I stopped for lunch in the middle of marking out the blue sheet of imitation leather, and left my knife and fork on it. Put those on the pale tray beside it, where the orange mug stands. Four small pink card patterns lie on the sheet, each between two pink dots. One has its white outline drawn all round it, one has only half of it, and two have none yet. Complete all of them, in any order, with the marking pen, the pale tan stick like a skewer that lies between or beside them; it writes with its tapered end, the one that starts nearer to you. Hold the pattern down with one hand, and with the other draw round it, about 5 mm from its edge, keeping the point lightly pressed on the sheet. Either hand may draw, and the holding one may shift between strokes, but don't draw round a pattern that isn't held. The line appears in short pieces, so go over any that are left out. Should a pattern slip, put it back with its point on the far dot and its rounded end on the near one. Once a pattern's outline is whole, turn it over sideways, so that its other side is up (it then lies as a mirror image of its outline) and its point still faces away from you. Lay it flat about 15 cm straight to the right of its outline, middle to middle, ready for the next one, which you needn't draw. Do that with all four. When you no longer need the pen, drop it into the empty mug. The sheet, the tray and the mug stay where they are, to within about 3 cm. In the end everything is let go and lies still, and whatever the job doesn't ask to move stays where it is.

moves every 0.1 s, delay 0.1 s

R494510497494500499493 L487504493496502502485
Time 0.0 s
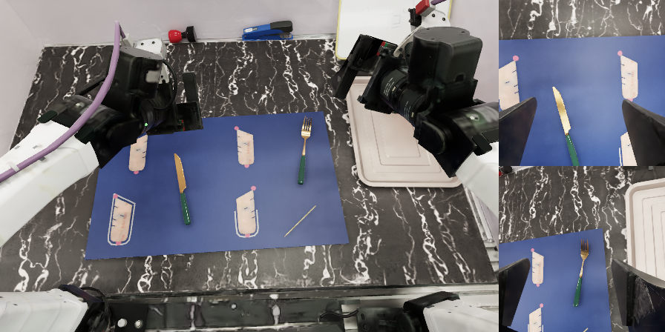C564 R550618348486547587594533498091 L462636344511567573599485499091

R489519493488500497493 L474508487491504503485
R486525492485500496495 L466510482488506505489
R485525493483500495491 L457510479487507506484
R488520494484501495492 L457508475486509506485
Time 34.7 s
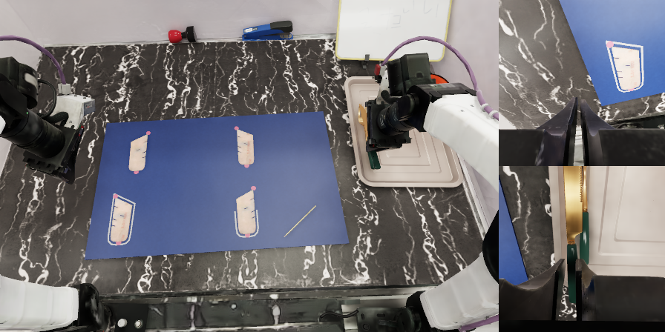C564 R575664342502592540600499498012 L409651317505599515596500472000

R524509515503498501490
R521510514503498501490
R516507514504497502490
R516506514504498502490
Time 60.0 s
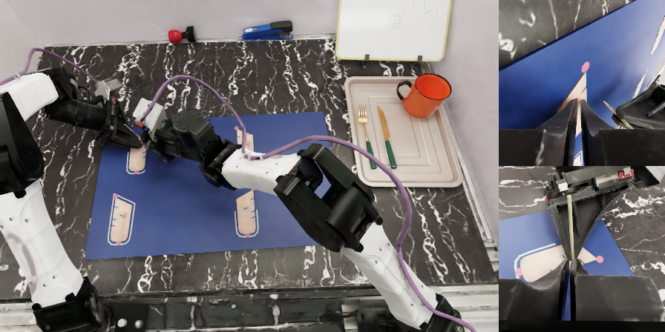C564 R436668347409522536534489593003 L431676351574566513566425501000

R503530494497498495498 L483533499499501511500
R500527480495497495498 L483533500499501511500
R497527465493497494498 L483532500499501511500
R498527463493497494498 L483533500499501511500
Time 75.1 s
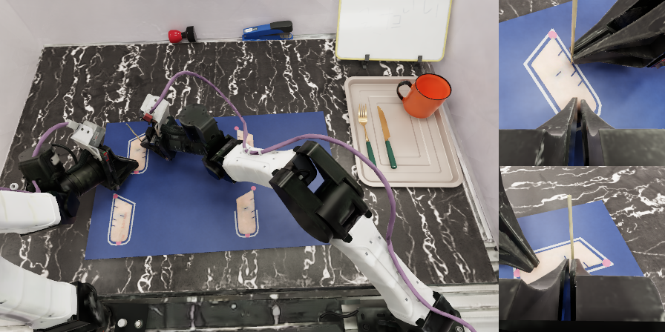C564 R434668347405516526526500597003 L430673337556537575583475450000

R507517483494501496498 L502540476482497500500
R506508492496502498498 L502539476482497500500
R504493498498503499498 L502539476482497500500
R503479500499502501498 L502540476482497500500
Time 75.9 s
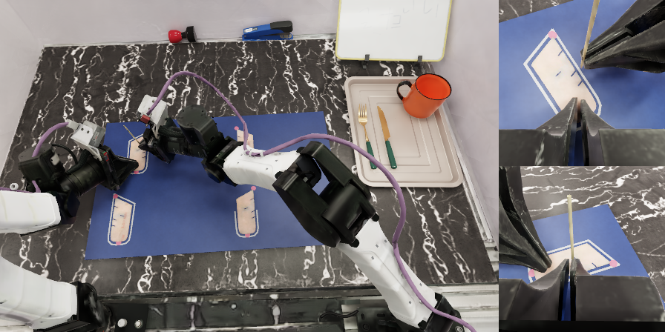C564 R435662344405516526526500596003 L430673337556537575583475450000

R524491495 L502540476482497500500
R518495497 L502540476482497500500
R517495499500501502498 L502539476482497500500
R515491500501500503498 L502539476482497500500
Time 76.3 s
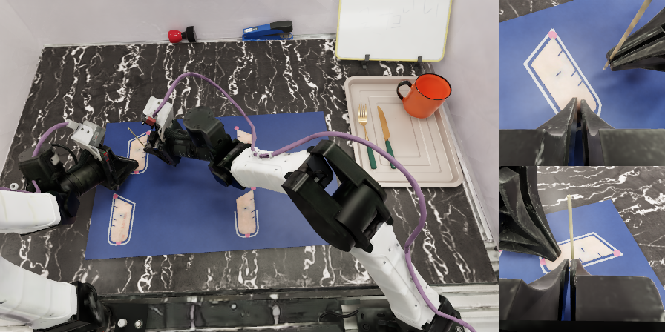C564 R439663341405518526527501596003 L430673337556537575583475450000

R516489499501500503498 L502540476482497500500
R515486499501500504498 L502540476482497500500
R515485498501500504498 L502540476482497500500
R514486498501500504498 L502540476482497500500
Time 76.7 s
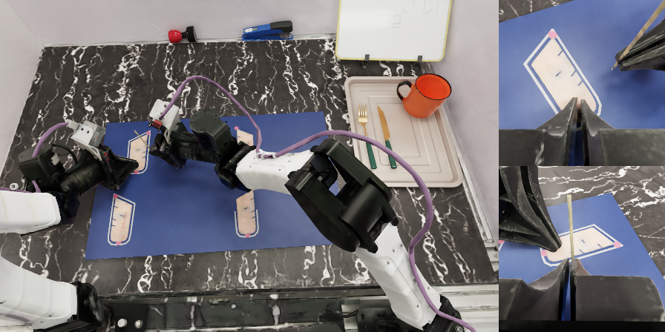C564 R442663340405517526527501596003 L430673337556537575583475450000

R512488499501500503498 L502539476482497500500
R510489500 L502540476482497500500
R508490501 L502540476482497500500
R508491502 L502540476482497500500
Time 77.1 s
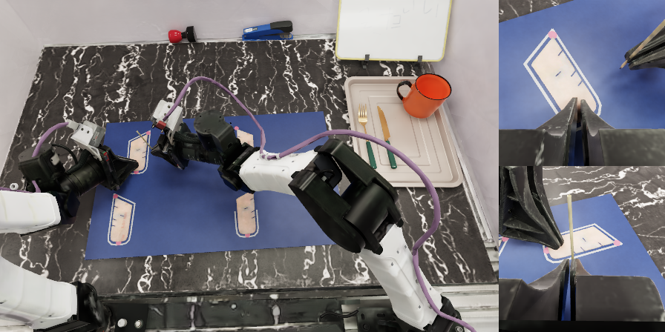C564 R443662339405517526526501596003 L430673337556537575583475450000

R507491502 L502540476482497500500
R508491502 L502539476482497500500
R506491502 L502540476482497500500
R504493501 L502540476482497500500
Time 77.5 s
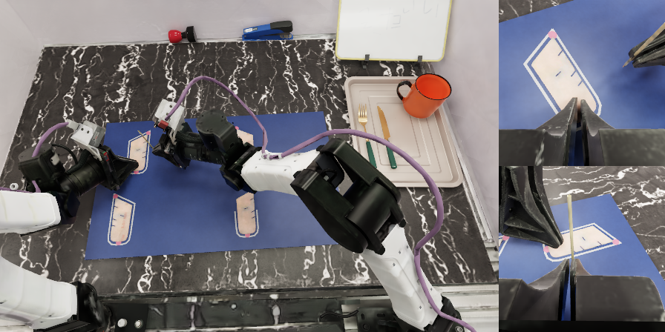C564 R444660340405516526527501596003 L430673337556537575583475450000

R501496500 L502539476482497500500
R500502498 L502539476482497500500
R499504498 L502540476482497500500
R499504498 L502540476482497500500
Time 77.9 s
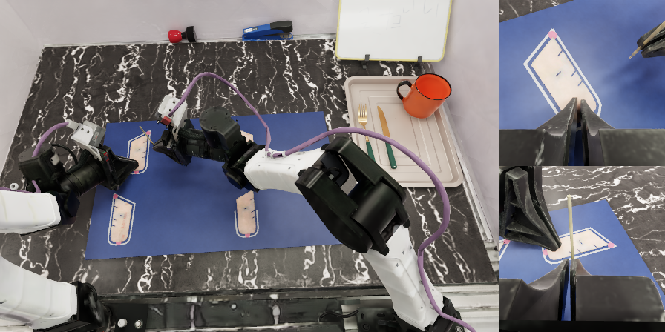C564 R445659340405514526527501596003 L430673337556537575583475450000

R499504499 L502540476482497500500
R499504499 L502539476482497500500
R500503500 L502540476482497500500
R500504500 L502540476482497500500
R500503500 L502540476482497500500
R500503500 L502540476482497500500
R500503500 L502540476482497500500
R500503500 L502540476482497500500
R500503500 L502540476482497500500
R500503501 L502539476482497500500
R501503501 L502540476482497500500
R500503501 L502540476482497500500
R500503500 L502540476482497500500
R500503500 L502539476482497500500
R500502500 L502539476482497500500
R500502500 L502540476482497500500
R513498493499499499498 L501531481487497500500
R526494487499497499498 L501522487491498500500
R537489480499496498498 L500513492495499501500
R541475480502495501498 L500508496497499501500
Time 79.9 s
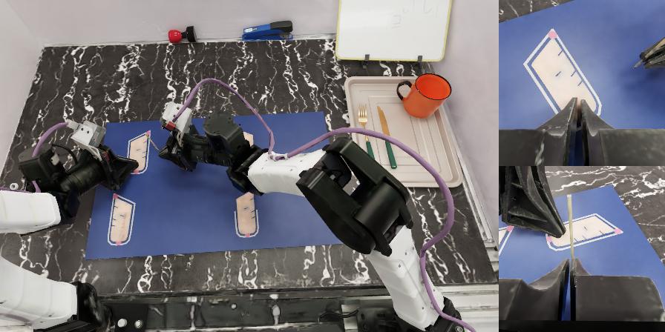C564 R453664335405521524525505597003 L430673337556537575583475450000

R540465482505494503498 L499502499499499501500
R536468481506493503498 L499498502501500502500
R536477479506492502498 L499490504
R537485477505492501498 L498483505
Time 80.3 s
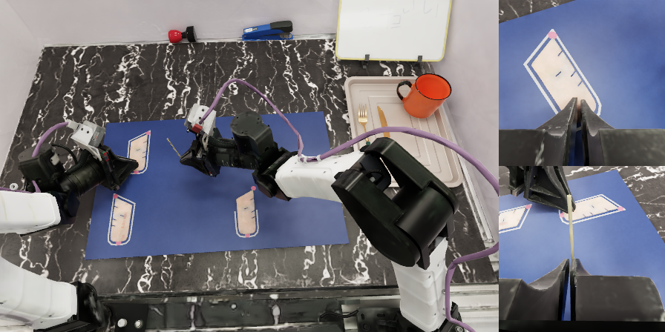C564 R463658331405521521523506597003 L430673337556537575583475450000

R536489478505492501498 L498479506502500502500
R535488480506493501498 L511481501499498503500
R533486481506492502498 L526488493494496502500
R533486479506492501498 L539494487489494502500
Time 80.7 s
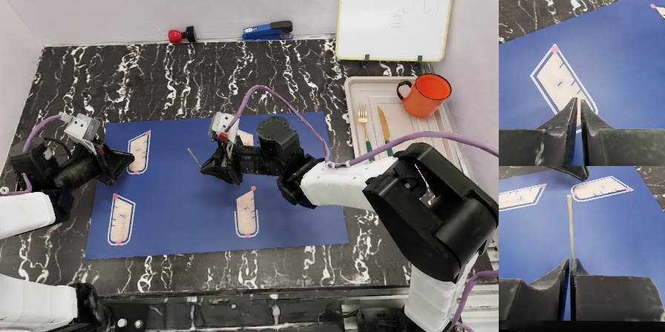C564 R475658324404523517519507598003 L431665338554535576584478450000

R525487484506493502498 L534501486488494501500
R526489483506493501498 L530510484489491501500
R529493481504493500498 L528516483490489502500
R535497477503492499498 L535516482493489503500
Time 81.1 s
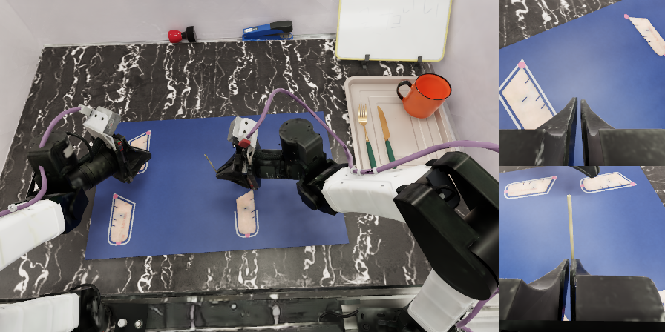C564 R484656320403522513514504599003 L444661335553539575585477452000

R527496482503494500498 L527510488496491503500
R527497481503493500498 L522506492500490503500
R528500479502492499498 L521506493502489504500
R534502475501492498498 L531507489504490504500
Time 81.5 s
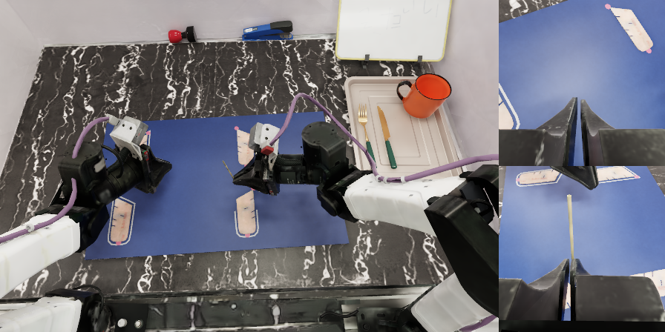C564 R492655316403523510511504599003 L455663330551543575586478454000

R528500481502493498498 L526503492505492504500
R525502480502493499498 L521500493507489503500
R523506479501493498498 L518498492508488503500
R527512477499493498498 L525498486509488503500
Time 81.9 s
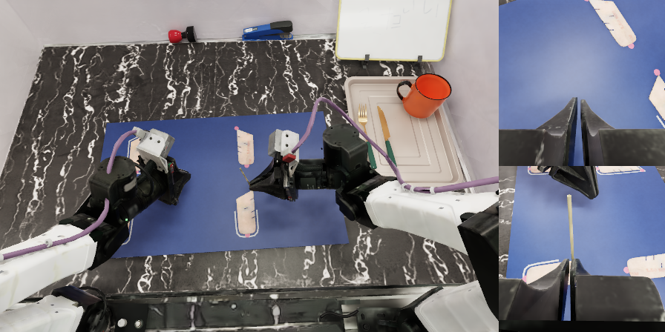C564 R502655311403524507508502600003 L468664323549542576587484453000

R527513479499493498498 L528497480510490503500
R524513480500493499498 L523497479510487503500
R520515480500493499498 L517498481510486503500
R513511483500494499498 L515498479509486502500
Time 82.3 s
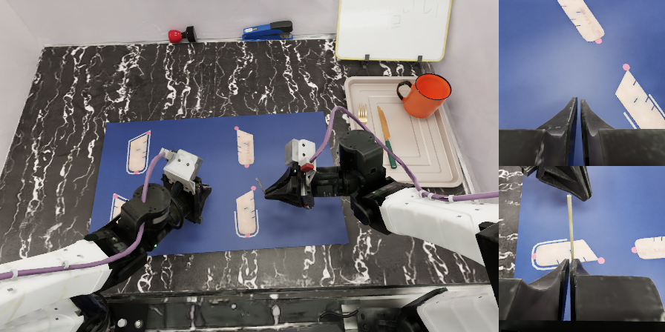C564 R509658308403526505506503600003 L481663313549537579587490451000

R507506487500494500498 L513500478509485502500
R503502490501495501498 L512502476508486503500
R502501492501496501498 L511504479508486503500
R502501493500497501498 L508503486508486502500
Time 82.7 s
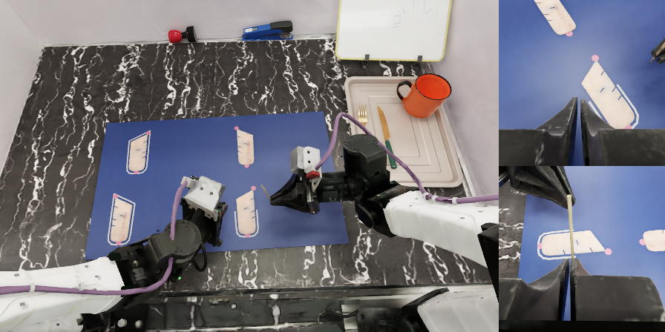C564 R510659307403526503504502600003 L488666303545535582588497453000

R502501493 L508500492508486501500
R502501494 L508495497508488499500
R501501495 L509493499508489497500
R501500497 L508495500507491497500
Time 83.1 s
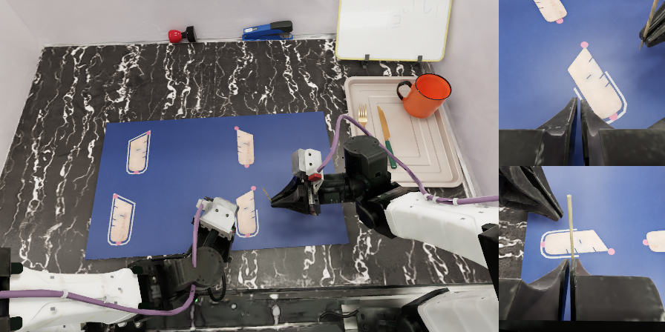C564 R510659305403525501501502600003 L491667300540533586590501457000

L507498501506492498500
L507498501505493498500
L507497500505493498500
L508497499505493498500
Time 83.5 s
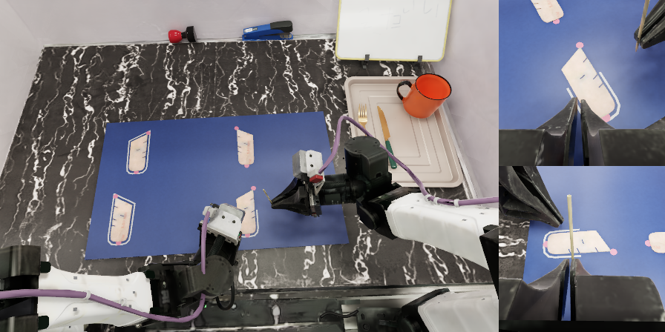C564 R510659305403525500501502600003 L493668299538531587591502459000

L507499499505494498500
L504499500504494499500
L501498502504494499500
L501495502503494498500
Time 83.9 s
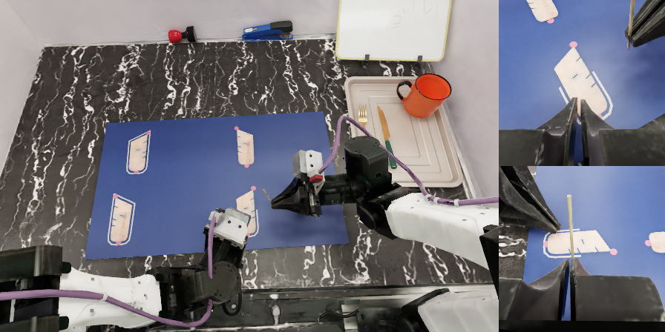C564 R510659305403525500501502600003 L494669298538530588592502460000

L501495502503495498500
L500497501503495499500
L499498501503496500500
L499498501503496500500
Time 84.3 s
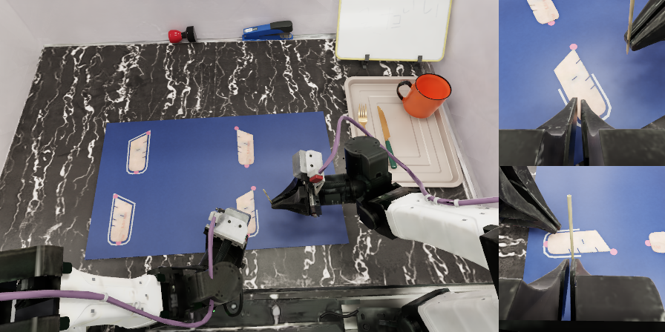C564 R510659305403525500501502600003 L495668298536529589592502462000

L499498502502497500500
L499498502502497499500
L499498501
hold
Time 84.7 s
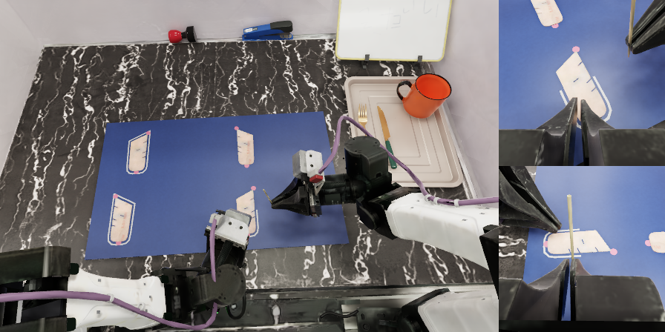C564 R510659305403525500501502600003 L495668299534526590593502465000

hold
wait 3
R485503504 L504506498
R471505507 L507512497
R469505508 L508512497
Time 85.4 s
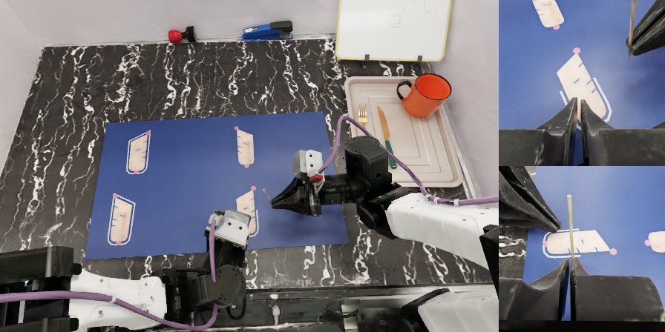C564 R509660305403525501501503600003 L495669298534526590593502464000

R460503512 L503512498499500501500
R457498519503503501498 L499509500
R461495520504503502498 L498506501
R458497518504503502498 L494511500499500502500
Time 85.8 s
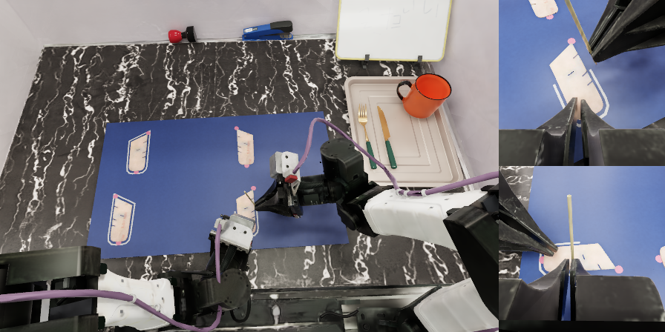C564 R498663306404527498500504600003 L496672298534527590593502464000

R457499517503504502498 L490515499499500505500
R460498516503504502498 L489514498499501505500
R468502513503503502498 L486520496497502509500
R478505511503503503498 L482526494496503513500
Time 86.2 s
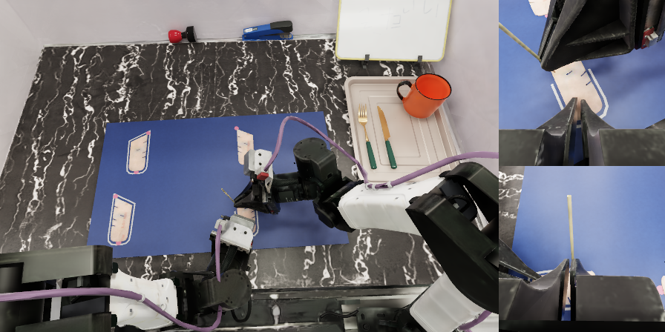C564 R489665308404528500501504600003 L496673298534527590593502464000

R488512507501503502498 L478532492494504517500
R492517502500502501498 L475538490493505520500
R495517499499501500498 L475537491493505520500
R498519497499501499498 L475537490493505520500
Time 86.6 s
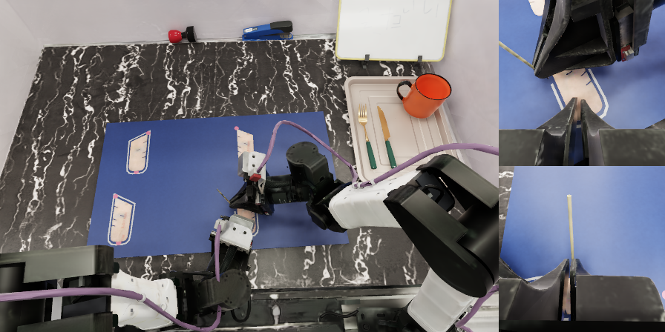C564 R487668309404527502503504600003 L496673298534527590593501464000

R501516508500502498498 L475537490493505520500
R503512520501503498498 L475537490493505520500
R503512524500503497498 L475536491493505520500
R502513526500502497498 L475536491494505520500
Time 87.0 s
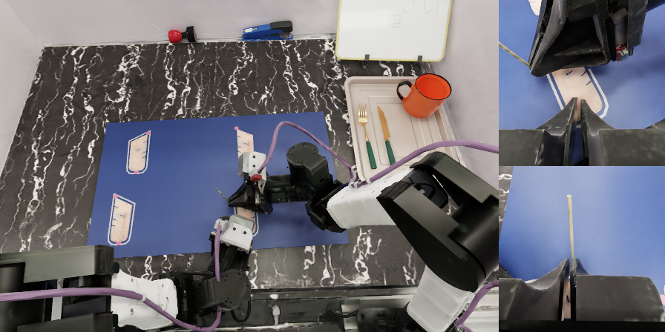C564 R487668312403526502503503600003 L496673298534527590593501464000

R501513524500502497498 L476536490494505519500
R500513520500501497498 L475536490494505520500
R506513513498500496498 L475537491493505520500
R511513509497500496498 L475537491493505520500
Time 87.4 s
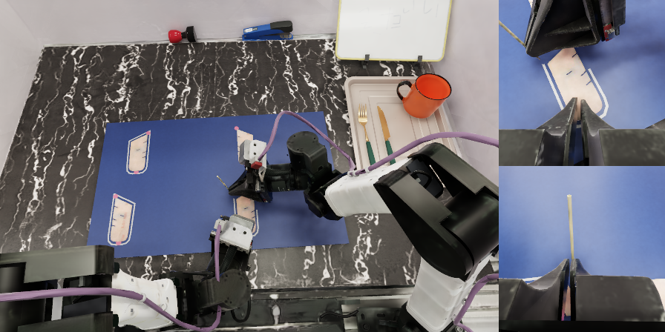C564 R487668317403526503504502600003 L496673298534527590593501464000

R517513504496500496498 L475537491493505520500
R519514501496500496498 L475537490493505520500
R519513502497501496498 L475537490493505520500
R518512503497501496498 L475537490493505520500
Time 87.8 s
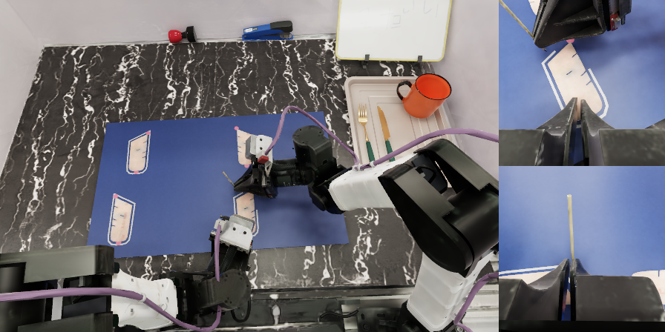C564 R491668319403525502503503600003 L496673298534527590593501464000

R517509507499502496498 L475536490494505520500
R515506510500502497498 L475536491494505520500
R515506511500502497498 L475536491494505520500
R515505511500501497498 L475537491493505520500
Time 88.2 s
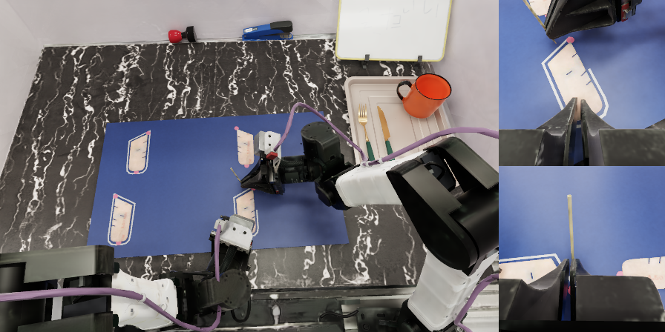C564 R495668322403525503503502600003 L496673298534527590593501464000

R516505512500501497498 L475537490493505520500
R516505512500501497498 L475537490493505520500
R516511498496500496498 L475537490493505520500
R516517485492499496498 L475536490494505520500
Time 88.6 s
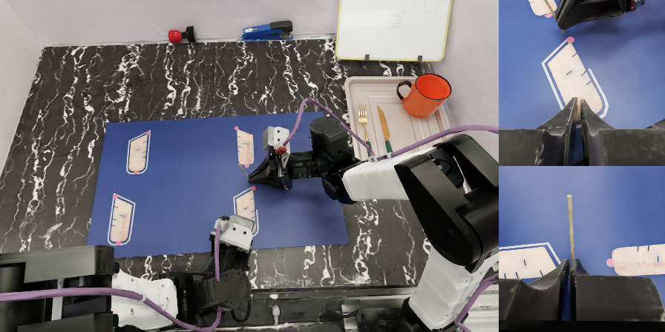C564 R500668324403525503504502600003 L496673298534527590593501464000

R508516474491498496498 L475536490494505520500
R502516466491497496498 L475536491493505520500
R499515465491498496498 L475537491493505520500
R500515467492498496498 L475537491493505520500
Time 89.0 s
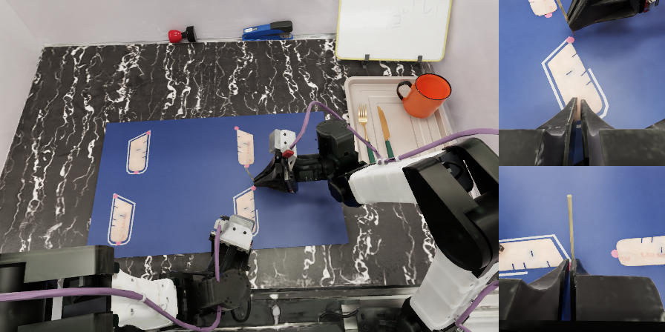C564 R501668320403525502503502600003 L496673298534527590593501464000

R500515468492499496498 L475536490494505520500
R501515471492500496498 L475536490494505520500
R501515471491500495498 L475537490493505520500
R501515472491500495498 L475537491493505520500
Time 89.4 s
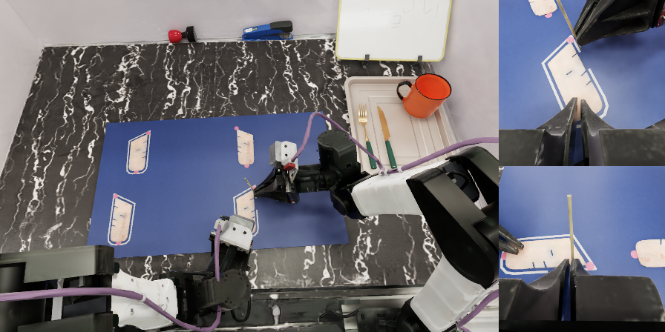C564 R501668314403525501501502600003 L496673298534527590593501464000

R502515471491501495498 L475537491493505520500
R502514471491501496498 L475536490493505520500
R501510482495502497498 L475536490494505520500
R499505494498503498498 L475536490494505520500
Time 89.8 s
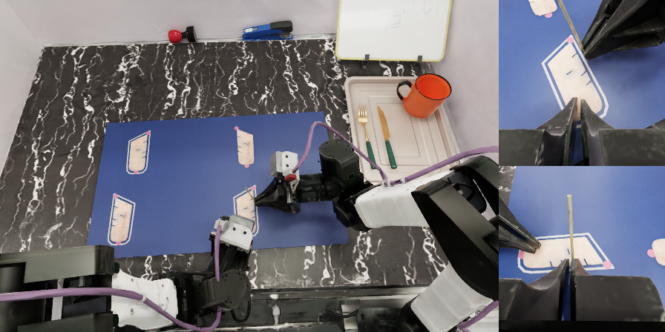C564 R502668308403526501501502600003 L496673298534527590593501464000

R496491503500502499498 L475536491494505520500
R494478506501502500498 L475537491493505520500
R493472507502501500498 L475537491493505520500
R501473505 L475537490493505520500
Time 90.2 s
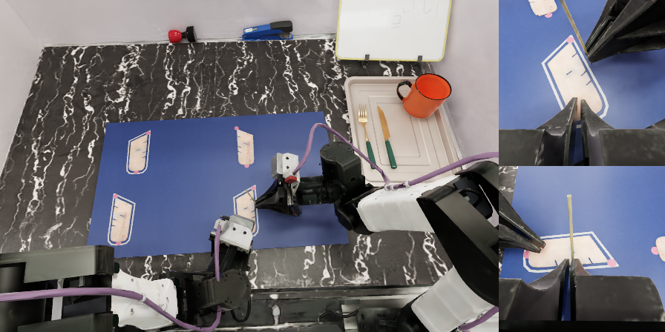C564 R502664309403526502503502600003 L496673298534527590593501464000

R508481501 L475537490493505520500
R514491497500499500498 L475537490493505520500
R516496494 L475536490494505520500
R515499492 L475536490494505520500
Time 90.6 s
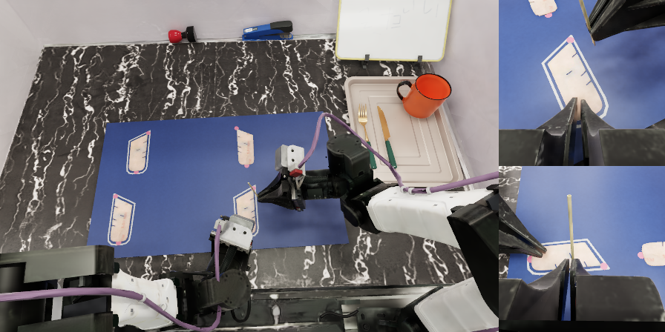C564 R505661310403526504505502600003 L496673298534527590593501464000

R511499490500496500498 L475536491494505520500
R509498491500496501498 L475537491493505520500
R508497492501496501498 L475537491493505520500
R508497493501497501498 L475537490493505520500
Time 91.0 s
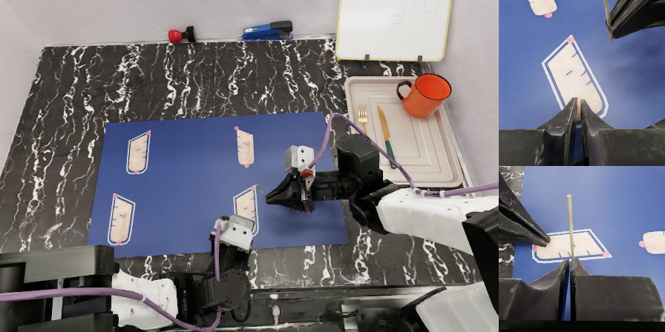C564 R509661308404526503504503600003 L496673298534527590593501464000

R508497493501497501498 L475537490493505520500
R505497494501497501498 L475536490493505520500
R503498494501496501498 L475536490494505520500
R500499495501496501498 L475536491494505520500
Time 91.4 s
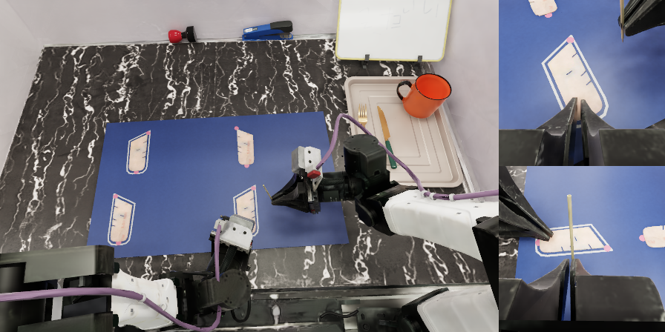C564 R511660307404526503504503600003 L496673298534527590593501464000

R499498495501497501498 L475536491494505520500
R499497497502497501498 L475537491493505520500
R499498497502498501498 L475537490493505520500
R499498497 L475537490493505520500
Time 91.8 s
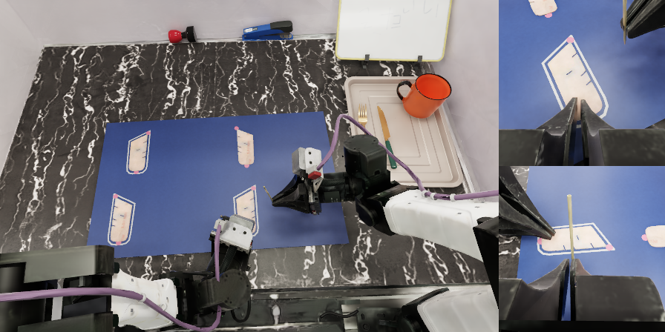C564 R511660307404526502503503600003 L496673298534527590593501464000

R499498498 L475537490493505520500
R499498499 L475536490493505520500
L475536491494505520500
L476536491494505520500
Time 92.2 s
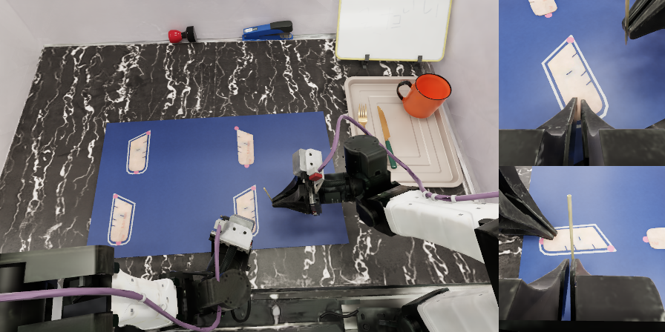C564 R511660306403526501502502600003 L496673298534527590593501464000

L475536490494505520500
L475537490493505520500
R500493515500501501498 L483528493495504515500
R500487529500503502498 L490519496497503510500
R500482539500504502498 L496512497498502506500
R500486548500506502498 L498505498499502504500
R500496547497506501498 L501497500500501501500
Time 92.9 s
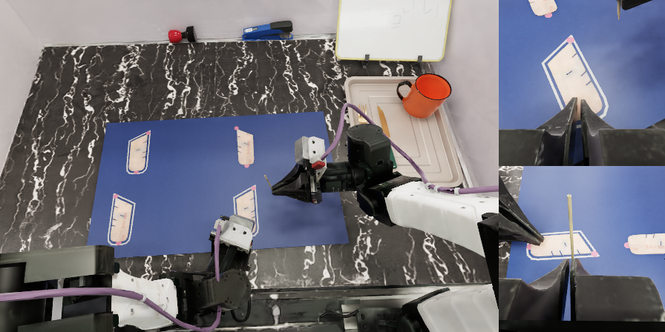C564 R511654315403523505505497600003 L496673298534526590593501464000

R500504537495505501498 L501495501
R500504540495506501498 L501488501500501500500
R500502544496506502498 L501481501
R499499545497506503498 L501478500
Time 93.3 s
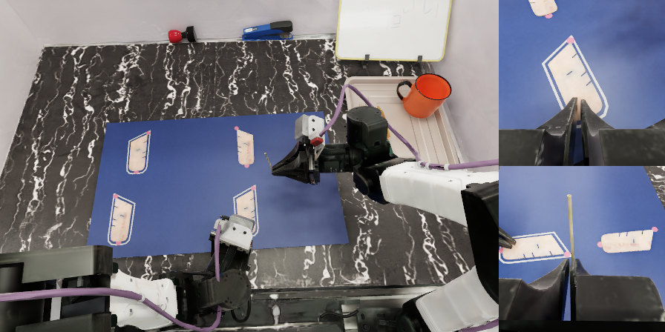C564 R511656328403522510510499600003 L497670298534526590593500464000

R500501549498507503498 L501479511498505506500
R501504548497507503498 L499486521496508514500
R500503539498506502498 L498494521495509516500
R500509535498505502498 L498497527496512515500
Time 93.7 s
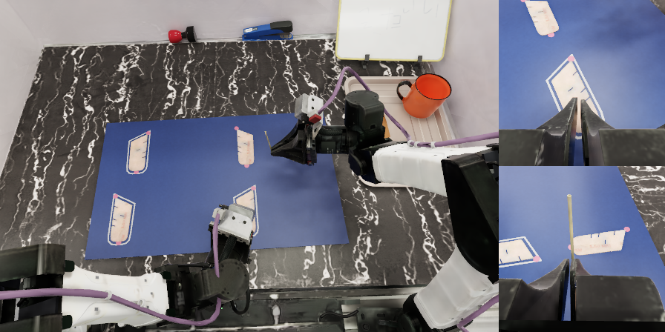C564 R511657339403520514514500599003 L497663304535528589593503463000

R500515530498505502498 L500500529496516513500
R500514526498504501498 L500501524497514511500
R501511519498504501498 L504497529498515505500
R501503513499503501498 L509496530500517500500
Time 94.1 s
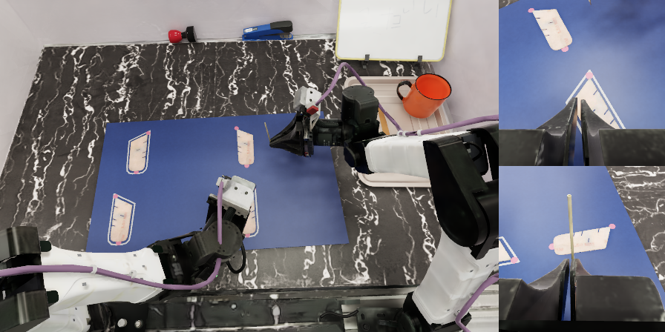C564 R511660343403519515516501599003 L495665313539535585589509456000

R500498512 L509496531500515498500
R500500511 L509495538502515496500
R500501510498503500498 L513495537502517494500
R501502509498502500498 L514493535503517494500
